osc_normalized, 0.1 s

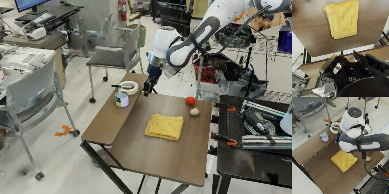R 707 16 184, 23 10 -97, 11 99 12, 45. Camera 393 1059 882, 25 -80 -55, -95 -30 0

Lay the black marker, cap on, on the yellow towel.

[0.115, -0.027, 0.070, -0.037, -0.086, 0.161, -0.02]
